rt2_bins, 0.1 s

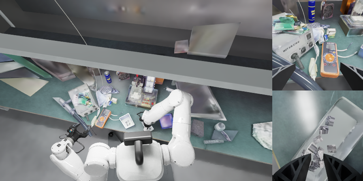R 268 -98 37, 0 1 -100, 87 -50 0, 22. L 258 421 212, 76 -29 -58, -35 -94 1, 90. Camera -42 0 1273, 49 -1 -87, -6 -100 -2

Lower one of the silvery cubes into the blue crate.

0 129 129 127 128 128 128 200 128 128 128 128 128 128 0
